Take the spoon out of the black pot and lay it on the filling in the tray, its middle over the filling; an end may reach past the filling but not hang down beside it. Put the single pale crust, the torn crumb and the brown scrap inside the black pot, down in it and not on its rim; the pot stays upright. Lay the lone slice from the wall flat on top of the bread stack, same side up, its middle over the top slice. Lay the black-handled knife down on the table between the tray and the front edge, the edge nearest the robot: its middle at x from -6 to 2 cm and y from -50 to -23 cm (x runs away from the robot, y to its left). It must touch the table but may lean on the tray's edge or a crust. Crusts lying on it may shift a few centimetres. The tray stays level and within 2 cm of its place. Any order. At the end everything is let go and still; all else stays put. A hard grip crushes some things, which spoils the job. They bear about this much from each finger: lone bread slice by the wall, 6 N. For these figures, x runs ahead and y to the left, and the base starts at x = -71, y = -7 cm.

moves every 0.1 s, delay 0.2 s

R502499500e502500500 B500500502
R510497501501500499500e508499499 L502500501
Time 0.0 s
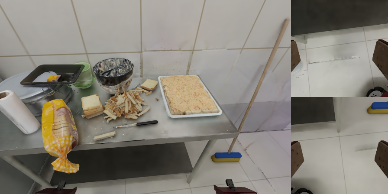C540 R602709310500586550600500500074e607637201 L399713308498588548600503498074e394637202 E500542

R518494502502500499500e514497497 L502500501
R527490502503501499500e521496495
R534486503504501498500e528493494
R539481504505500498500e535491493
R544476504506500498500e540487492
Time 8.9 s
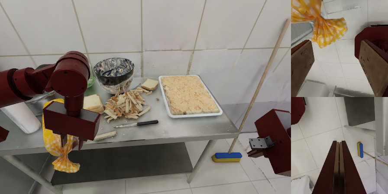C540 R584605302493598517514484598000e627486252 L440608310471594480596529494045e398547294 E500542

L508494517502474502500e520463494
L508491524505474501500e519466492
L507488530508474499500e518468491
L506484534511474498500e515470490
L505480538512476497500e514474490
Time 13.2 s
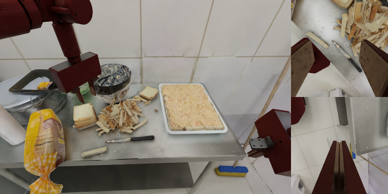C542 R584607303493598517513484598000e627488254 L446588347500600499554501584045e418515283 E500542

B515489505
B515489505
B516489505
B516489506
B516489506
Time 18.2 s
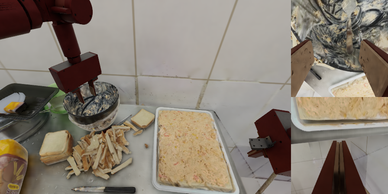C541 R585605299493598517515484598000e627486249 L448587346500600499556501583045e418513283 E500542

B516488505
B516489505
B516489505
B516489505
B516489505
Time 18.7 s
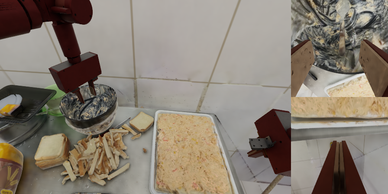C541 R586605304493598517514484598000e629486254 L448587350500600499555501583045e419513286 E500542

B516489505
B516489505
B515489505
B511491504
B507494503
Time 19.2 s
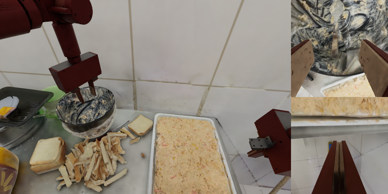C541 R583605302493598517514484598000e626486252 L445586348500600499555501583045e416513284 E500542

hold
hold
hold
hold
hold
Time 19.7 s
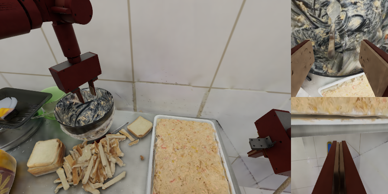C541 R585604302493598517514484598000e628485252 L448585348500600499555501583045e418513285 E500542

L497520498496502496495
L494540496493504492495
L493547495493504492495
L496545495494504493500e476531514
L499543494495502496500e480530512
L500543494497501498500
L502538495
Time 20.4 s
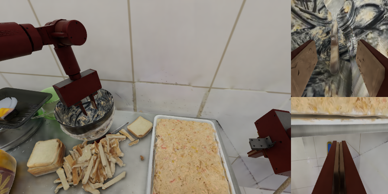C541 R586604302493598517514484598000e628485252 L446606346511599488561502579038e410522290 E500542

L504534496
L503526497
L502520497
L501512498
L501507500
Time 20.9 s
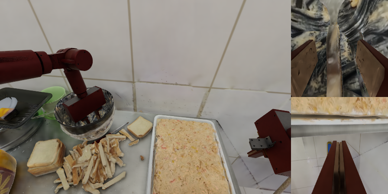C541 R586604302493598517514484598000e628485252 L448621344512598488562502578038e407530293 E500542

L500503500500500500493e497505501
L500501500500500500493e496504501
L500501500500500500485
L500501500500500500485
L499500500500500500486
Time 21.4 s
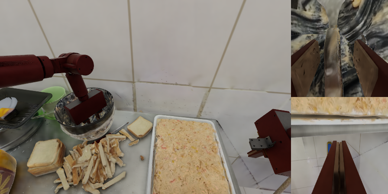C541 R586604302493598517514484598000e628485252 L448623344512599488562502578024e407532293 E500542

L499500500500500500488
L500501500500500500490
L500501500500500500494
L500500500500500500494
L500500500500500500494
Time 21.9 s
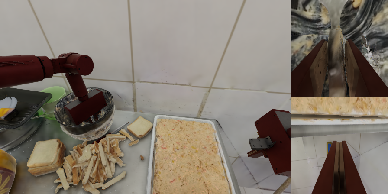C541 R586604302493598517514484598000e628485252 L448623344512599488562502579015e406532293 E500542

hold
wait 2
L498489501
L497478503501500501490
L497469504503500504490
L497464505505500506490
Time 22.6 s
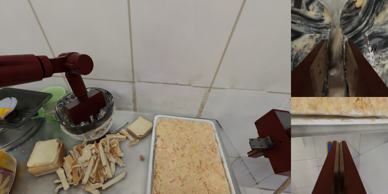C541 R586604302493598517514484598000e628485252 L447621344511599487562503578015e407530293 E500542

L497458507507500508490
L496454508508500509490
L499453506509502509490
L502453505508504509490
L513459500506511505490
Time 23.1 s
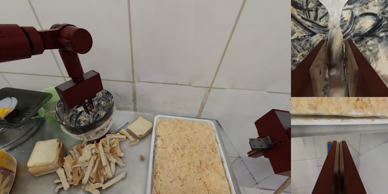C541 R586604302493598517514484598000e628485252 L446598348498600501562501578015e411516287 E500542

L523467495504517501490
L535475489503524497490
L545482484502529495490
L550491482502532494490
L551498481503533494490
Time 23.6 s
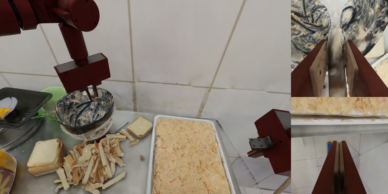C541 R586604302493598517514484598000e628485252 L459582344499600509586496552015e416508282 E500542

L551508481504533494490
L552515481505533494490
L552523480506533494490
L552529480507533495490
L551532480509533495490
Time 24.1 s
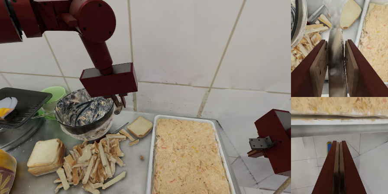C541 R586604302493598517514484598000e628485252 L487586334518597513598483491015e418509282 E500542

L552532480510533495490
L552532480511532495490
L552532480512532495490
L551532480513531496490
L550532480514530496490
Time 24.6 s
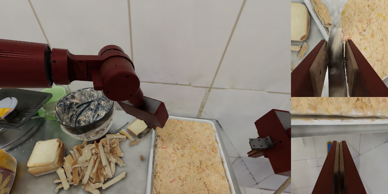C541 R586604302493598517514484598000e628485252 L514602324536592516572484432015e425519286 E500542

L545532483513525496490
L539531486511521497490
L528528490508514498490
L519525495504508499490
L510519498502504500490e506522502
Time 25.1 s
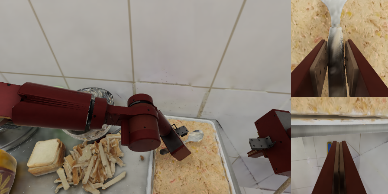C541 R586604302493598517514484598000e628485252 L536618316549586517536498407015e435531287 E500542

L505515499e502518503
L502509500
L500505500
L500502500500500500522
L500500500500500500522
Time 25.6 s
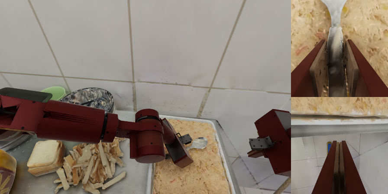C541 R586604302493598517514484598000e628485252 L539624316549585517533500405015e438538288 E500542

L500500500500500500509
hold
hold
hold
hold
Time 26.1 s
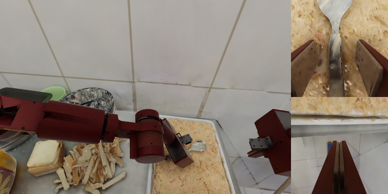C541 R586604302493598517514484598000e628485252 L539624316549585517533500405037e437538288 E500542

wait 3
L495488499500502501500
L489476498501503502500
L484478499503508505500
L479485500504513507500
L474494501504518510500
L470500502505522513500
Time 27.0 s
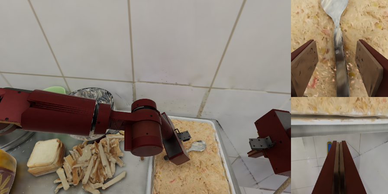C541 R586604302493598517514484598000e628485252 L533617315545588515520506402037e434534288 E500542

L468504501504525514500
L467506502503527514500
L466508502502528513500
L466509501501528513500
L467511502500527512500
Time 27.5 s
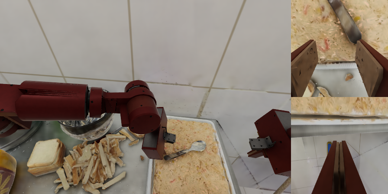C541 R586604302493598517514484598000e628485252 L516618316526596505468513406037e431537290 E500542

L468512501499527511500
L473512501498523509500
L478511501498519507500
L486509500498513504500
L491508500498508502500
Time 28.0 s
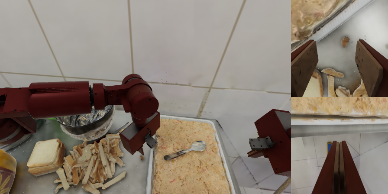C541 R586604302493598517514484598000e628485252 L501623318509599496430504428037e431541290 E500542

L496505500499503501500
L499502500
hold
hold
L501511499
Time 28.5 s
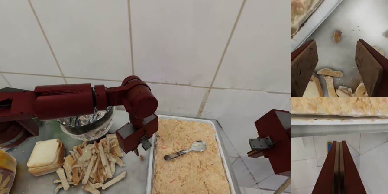C541 R586604302493598517514484598000e628485252 L498625318506600493423500436037e431544291 E500542

L502522497499498499500
L502523497499497499500
L502520498
L501515498
L501512498
L501507500
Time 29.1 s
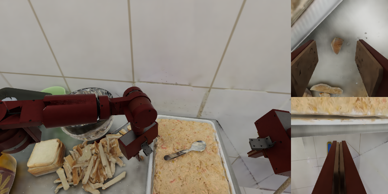C541 R586604302493598517514484598000e628485252 L499635317507599493425500434037e432548291 E500542

L500505500
L500502500
hold
hold
hold
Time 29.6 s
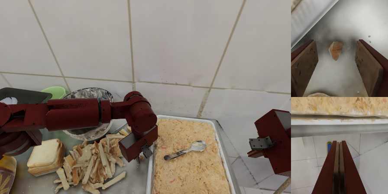C541 R586604302493598517514484598000e628485252 L499637316507599492425500434037e432550291 E500542

L500501500
L500502500
L500502500
L500502500
L500502500
L500503500
L500503500
L500502500
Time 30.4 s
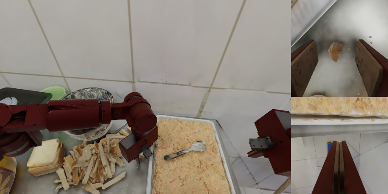C541 R586604302493598517514484598000e628485252 L499639316507599492425500433037e432550291 E500542

L500502500
L500502500
L500502500
L500502500
L500502500
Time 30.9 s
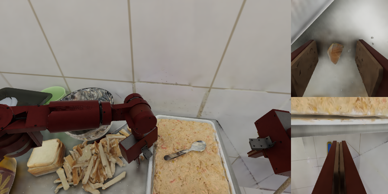C541 R586604302493598517514484598000e628485252 L499639316507599492425500433037e432551291 E500542

L500502500
L500502500
L500502500
L500500500
hold
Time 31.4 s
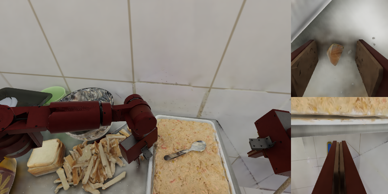C541 R586604302493598517514484598000e628485252 L499640316507599492425500433037e432551291 E500542

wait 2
L500500500500500500494
L500500500500500500494
L500500500500500500489
L500500500500500500489
L500500500500500500489
L500500500500500500489
L500500500500500500490
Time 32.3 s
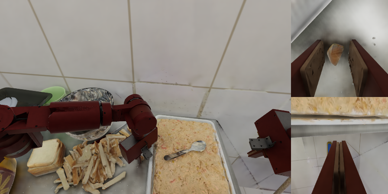C541 R586604302493598517514484598000e628485252 L499640316507599492425500433021e432551291 E500542

L500500500500500500491
L500500500500500500492
L500500500500500500495
L500500500500500500504
hold
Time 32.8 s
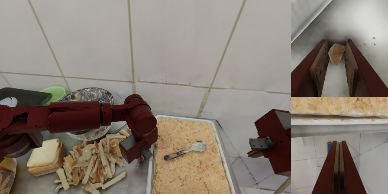C541 R586604302493598517514484598000e628485252 L499640316507599492425500433015e432551291 E500542

hold
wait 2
L499490501
L498479502
L493468506
L488463509501499500500
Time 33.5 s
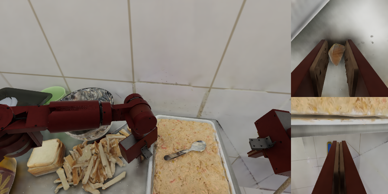C541 R586604302493598517514484598000e628485252 L499637317506600493425500434015e431549291 E500542

L481457513
L476453516502498500500
L471451520502497500500
L469450522502498500500
L468451522503498500500
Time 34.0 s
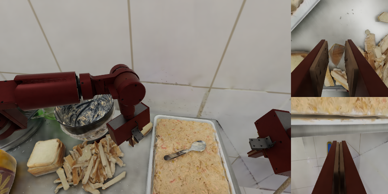C541 R586604302493598517514484598000e628485252 L488614323506600495427501432015e422537292 E500542

L468452522503498499500
L465459524502497499500
L462466525502497500500
L457479528503497500500
L454490531504496499500
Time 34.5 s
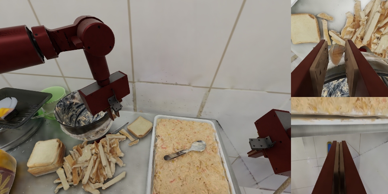C541 R586604302493598517514484598000e628485252 L470592336507600500429504429015e410527291 E500542

L455505530503496499500
L458516528503497500500
L469529521502498500500
L478536515501498500500
L489544508
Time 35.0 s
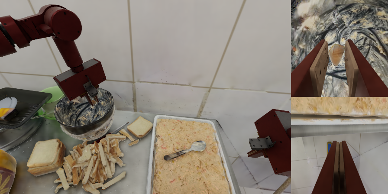C541 R585604302493598517514484598000e628485252 L451593350508600506433510426015e400528291 E500542

L497550504
L500551501
L500549500
L500543500
L500539500
